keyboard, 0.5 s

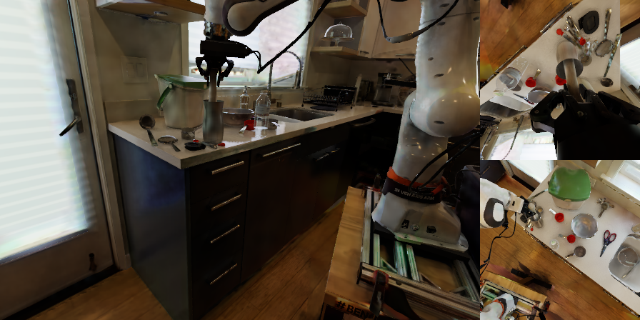R -98 46 929, -10 90 43, -98 -1 -20, 32. Camera 270, 2 35 94, 100 -6 0

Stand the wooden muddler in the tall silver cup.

> d1 r9 s1 z41
